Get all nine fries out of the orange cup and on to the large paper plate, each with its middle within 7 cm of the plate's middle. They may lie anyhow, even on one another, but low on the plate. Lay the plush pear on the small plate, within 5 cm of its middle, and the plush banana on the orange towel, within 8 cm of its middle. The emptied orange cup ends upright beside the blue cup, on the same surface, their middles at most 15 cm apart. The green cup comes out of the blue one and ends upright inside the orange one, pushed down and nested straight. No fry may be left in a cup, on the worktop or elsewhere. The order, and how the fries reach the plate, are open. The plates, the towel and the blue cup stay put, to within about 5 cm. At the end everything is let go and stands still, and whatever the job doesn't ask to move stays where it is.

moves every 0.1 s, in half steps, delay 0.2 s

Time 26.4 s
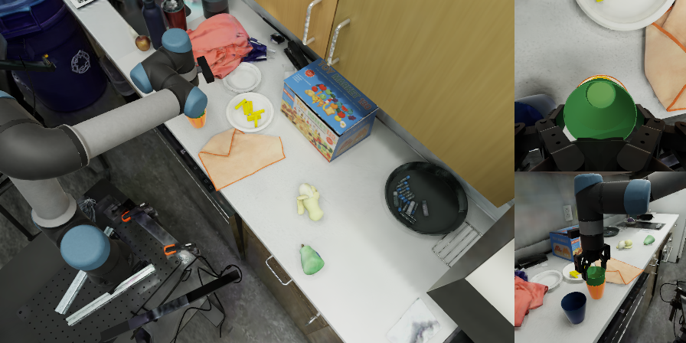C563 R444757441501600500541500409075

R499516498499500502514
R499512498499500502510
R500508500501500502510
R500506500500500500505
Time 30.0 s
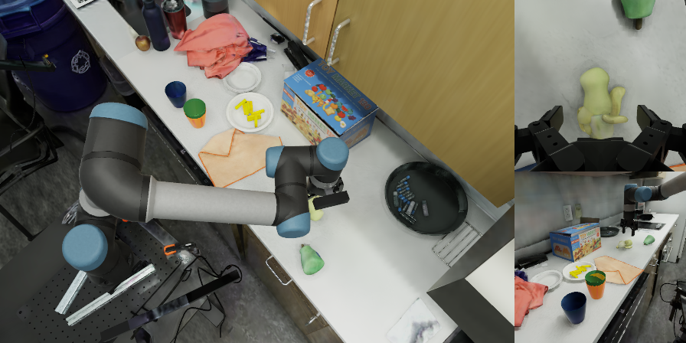C563 R545758356500600500403500474085

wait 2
R502512499500500500483
R506522498500500500483
R506532498500500500485
R505534496
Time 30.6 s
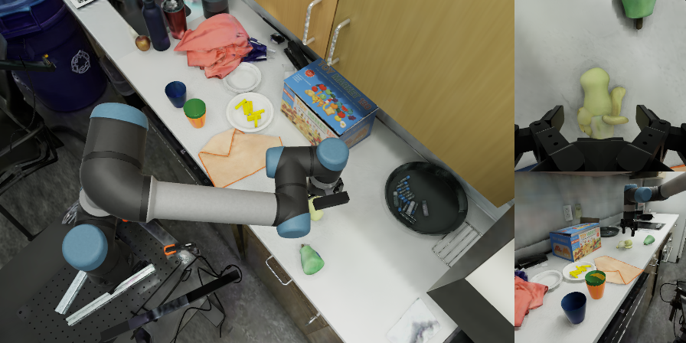C563 R545760356500600500403500474076

R501536498
R501534498
R502534499
R502534499
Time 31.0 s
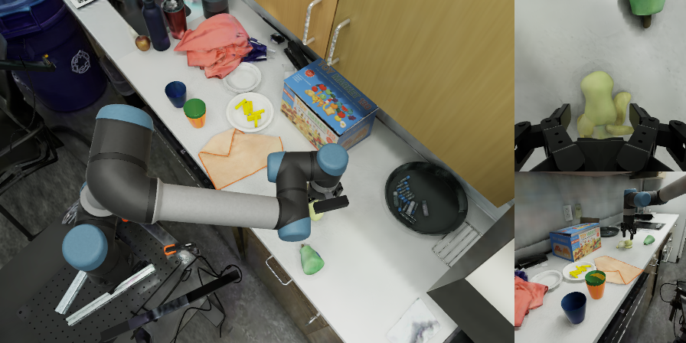C563 R546765355500600500403500474068

R500536500
R498536499
R498530499
R498522499
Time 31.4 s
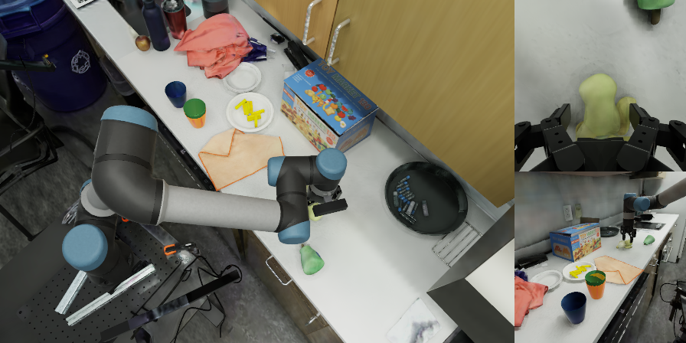C563 R546771355500600500403500474068

R500512500500498500460
R498508501500498500460
R498504501500498500460
R498502501500500500460
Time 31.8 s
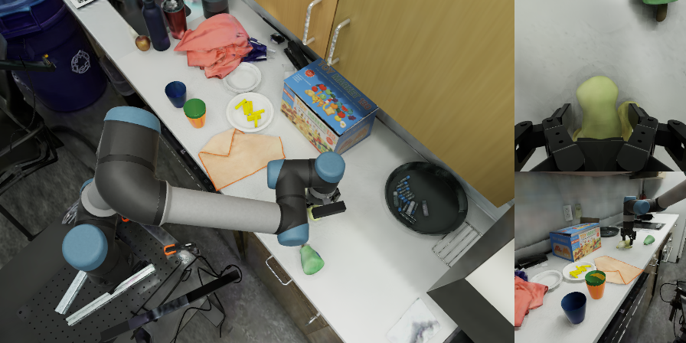C563 R546775355500600500404500474058

R500500500500500500462
R500500500500500500461
R500474500500500500461
R500450500
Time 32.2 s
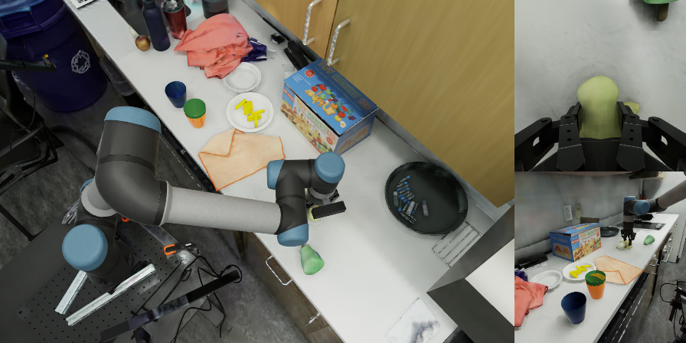C563 R546775355500600500404500473039

R500428500
R500426500
R502448499
R502472499
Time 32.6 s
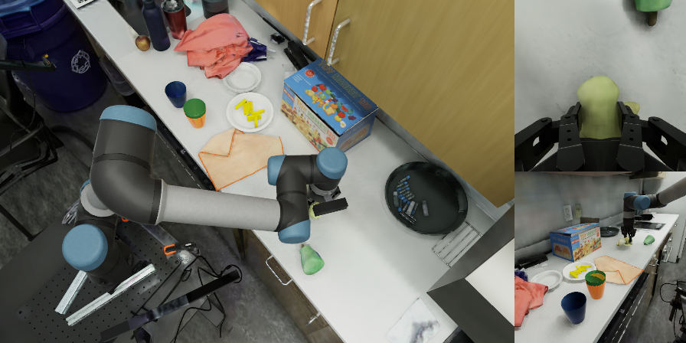C563 R546767355499600500404499473039

R502492499
R500492500
R500492500
R500494500
hold
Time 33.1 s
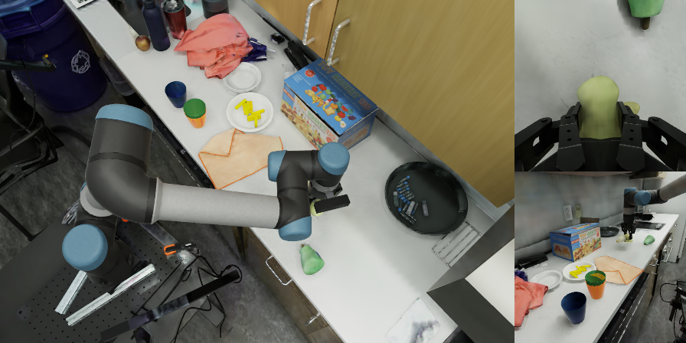C563 R546763355499600500404499473038

hold
R479498527500494500490
R422502591500478500490
R340508666500458500490
R270518705500444500490
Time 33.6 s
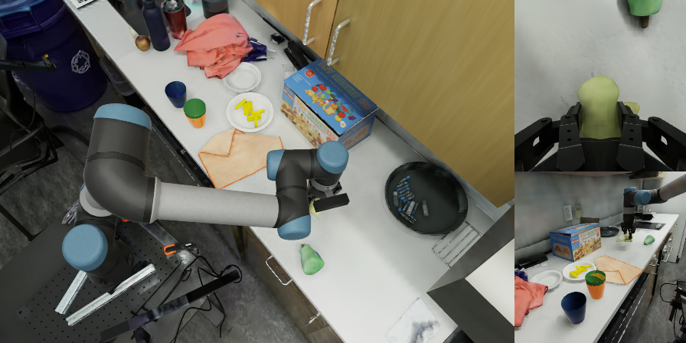C563 R544763358500600500404500471038

R333514637500460500490
R325516615499460498490
R329518593499462498490
R318522591500462500490
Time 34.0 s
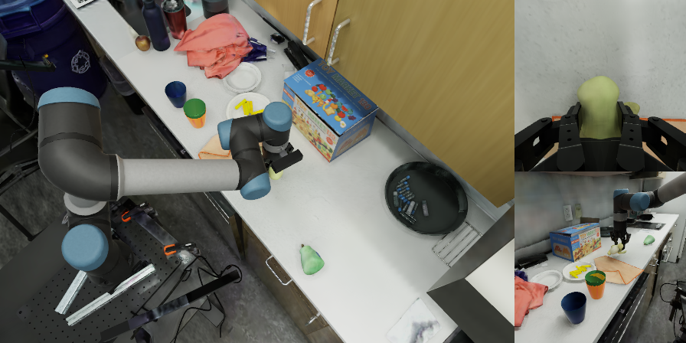C563 R512765386500600500415500447038

R413512539500482500490
R477504509
hold
hold
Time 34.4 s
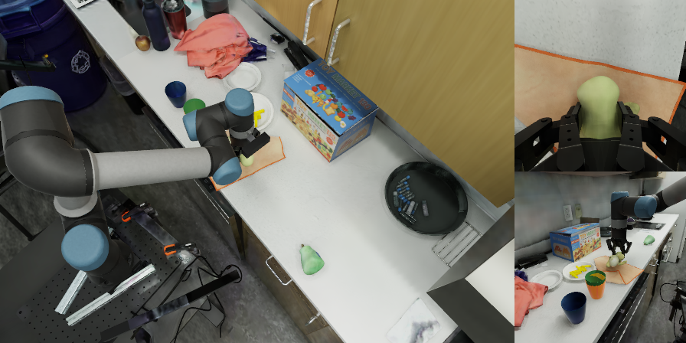C563 R488767398500600500426500433038

R496502501
hold
hold
hold
hold
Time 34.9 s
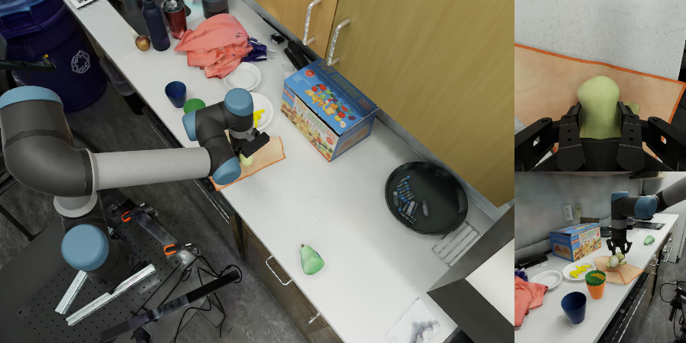C563 R488767398500600500426500433038

R500512500
R500522500
R500532500
R500534500
R500530500
R500524500
